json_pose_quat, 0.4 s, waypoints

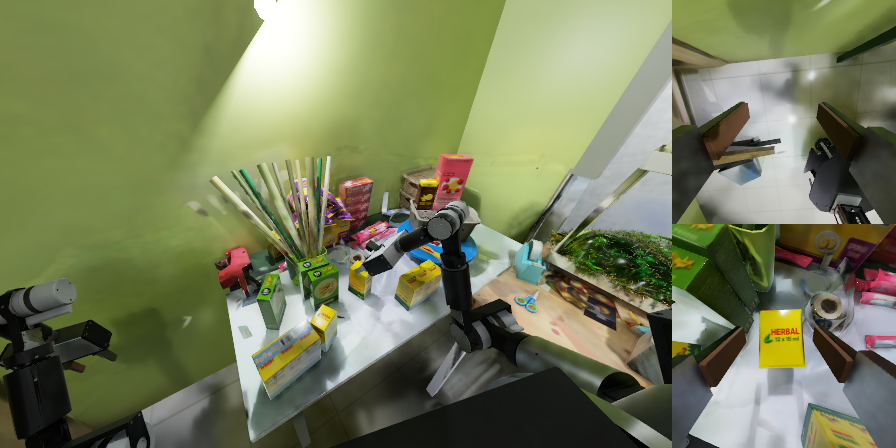R 585 -223 141, 50 36 -79, 59 -81 0, 62. L 549 559 -8, 14 2 -99, 17 -99 0, 61. Base. Head -14 34. Camera 128 -12 643, 80 -20 -57, -25 -97 0
{"right": {"position": [0.585, -0.223, 0.141], "rotation": [0.101, -0.899, -0.293, -0.309], "gripper": 0.062}, "left": {"position": [0.549, 0.559, -0.008], "rotation": [0.006, -0.994, -0.085, -0.070], "gripper": 0.061}, "base": [0.000, 0.000, 0.000], "head": [-0.248, 0.600]}

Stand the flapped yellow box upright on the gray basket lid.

{"right": {"position": [0.586, -0.224, 0.093]}, "head": [-0.248, 0.597]}
